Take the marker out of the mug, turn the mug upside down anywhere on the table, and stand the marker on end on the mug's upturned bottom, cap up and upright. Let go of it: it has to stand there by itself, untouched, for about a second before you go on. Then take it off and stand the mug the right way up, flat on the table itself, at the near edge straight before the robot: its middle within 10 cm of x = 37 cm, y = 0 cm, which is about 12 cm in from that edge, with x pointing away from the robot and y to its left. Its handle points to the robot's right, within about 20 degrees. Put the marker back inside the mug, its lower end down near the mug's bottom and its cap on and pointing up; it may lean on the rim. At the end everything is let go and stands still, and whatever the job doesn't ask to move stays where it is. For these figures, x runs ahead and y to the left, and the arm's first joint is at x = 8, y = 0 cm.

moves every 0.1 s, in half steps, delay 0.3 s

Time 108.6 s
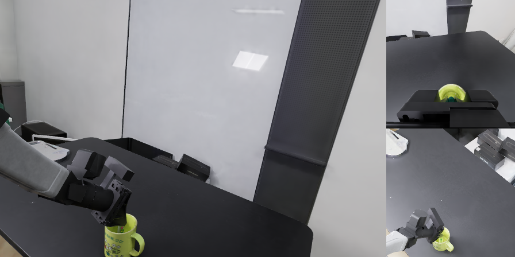C517 R467616391557557559572501430035

R466414463500500500508
R470398464496502499521
R474390463494502501516
R486426467492502500508
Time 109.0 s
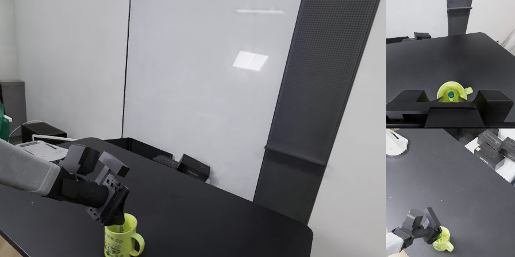C517 R463609388557555561572502431045

R494468468489502502500
R497506471486502501500
R496510477486500501500
R498502487492500500500
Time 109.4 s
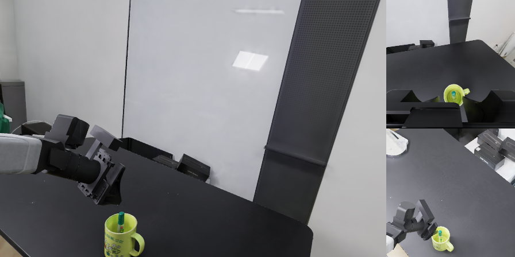C517 R461593387557553563572504431060

R497496493
R498492498
R500488502
R499490504
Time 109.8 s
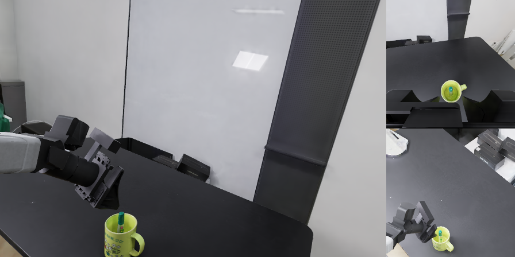C517 R460596383557558559572500430060

R499492504
R500496502
hold
hold
